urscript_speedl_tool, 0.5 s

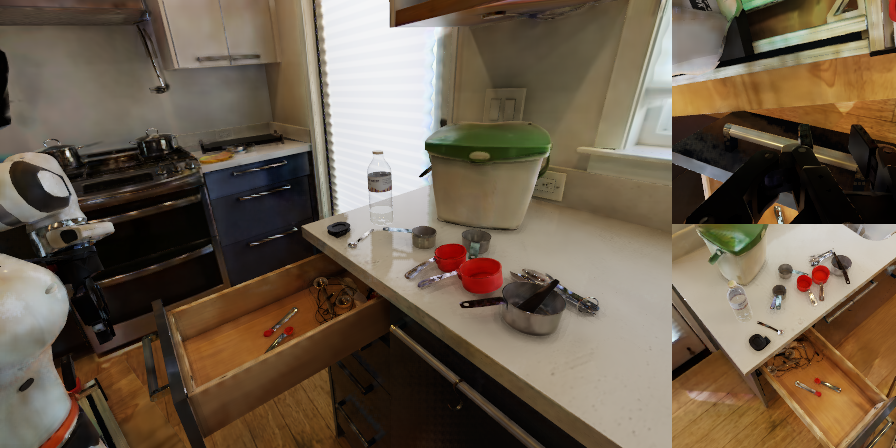R -461 406 472, 28 90 -34, -49 44 75, 34. Camera 386, -3 41 91, 100 8 0

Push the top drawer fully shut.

speedl(in_tool([-0.061, 0.021, 0.089, -0.01, 0.01, 0.00]), a=5)
rq_move(157)
